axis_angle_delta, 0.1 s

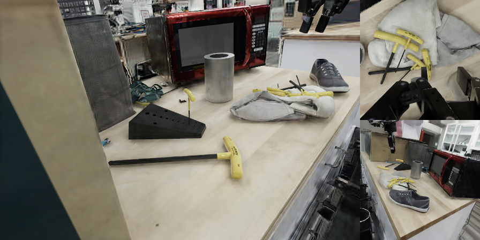R 367 -54 231, 20 0 -98, 47 88 9, 45. Camera 204 571 303, 65 -59 -47, -70 -70 -9

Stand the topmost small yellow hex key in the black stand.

position: 0.2 -3.0 -8.3; rotation: -0.32 0.03 -0.95 20.7; gripper: 4.5
